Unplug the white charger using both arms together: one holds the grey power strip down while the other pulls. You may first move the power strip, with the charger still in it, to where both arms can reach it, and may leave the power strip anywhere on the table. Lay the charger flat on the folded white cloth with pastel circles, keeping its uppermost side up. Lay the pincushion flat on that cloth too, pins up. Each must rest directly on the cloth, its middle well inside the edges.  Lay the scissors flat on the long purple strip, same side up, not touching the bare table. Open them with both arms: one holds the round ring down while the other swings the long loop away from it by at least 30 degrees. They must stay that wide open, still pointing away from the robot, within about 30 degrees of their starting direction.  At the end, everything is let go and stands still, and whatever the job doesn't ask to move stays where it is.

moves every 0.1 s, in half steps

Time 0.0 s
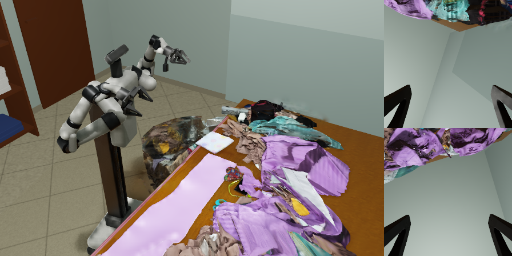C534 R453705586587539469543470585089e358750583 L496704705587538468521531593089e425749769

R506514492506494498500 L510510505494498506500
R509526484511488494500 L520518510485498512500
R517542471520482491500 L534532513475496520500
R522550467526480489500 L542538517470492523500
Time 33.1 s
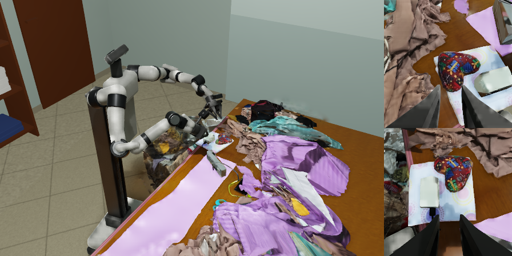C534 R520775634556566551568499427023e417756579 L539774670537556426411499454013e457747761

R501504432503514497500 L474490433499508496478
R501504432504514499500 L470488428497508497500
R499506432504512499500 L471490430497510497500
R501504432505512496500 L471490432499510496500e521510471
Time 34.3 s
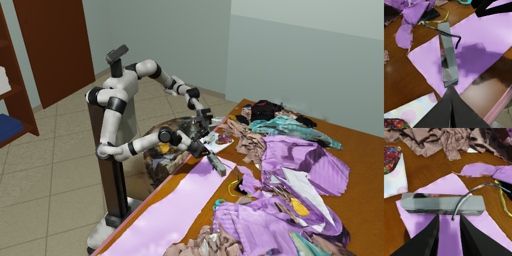C534 R522773592573559535544499410023e403755573 L521773629524552418404499472000e468756741

R505518424502518499500 L476496434499508498500
R505516426500520500500 L476496432499510498500
R505516424500520500500 L474500433499510498500
R507516425500520500500 L471502432502510499500
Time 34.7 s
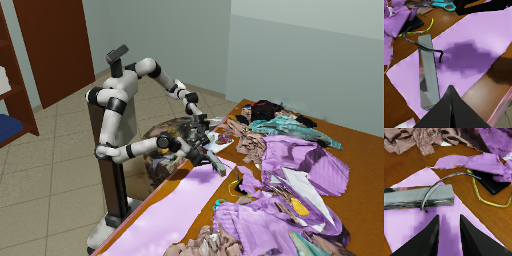C534 R523774578577559526533499405023e402756573 L515774616518552417402499478000e471758732

R506518423500520500500 L471502432502510499500
R506516423500520500500 L473500431501510497500
R509512425499520498500 L471504432499510498500
R511516424497522499500 L469506432500512500500
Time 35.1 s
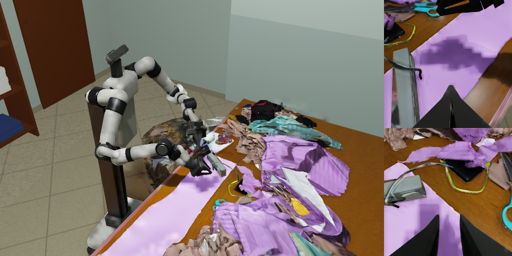C534 R523779564578560517520501402023e403756574 L509776603513553416401500484000e474758721

R510516422498522501500 L469506432502512499500
R512512421497522499500 L473502435502512499500
R512510421497522499500 L472502440500512500500
R512514426498520501500 L479502452500510500500
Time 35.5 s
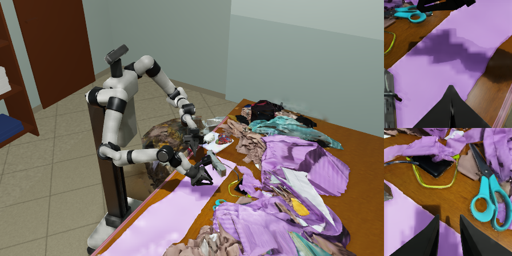C534 R525782549579561506507501400023e406756574 L504779591507555416400499491000e475758712

R512516426498522501500 L481504458502508499500
R510512433496520501500 L483500466501506497500
R509514443498516501500 L485498469499506498500
R510510450498514501500 L487500475500506500500
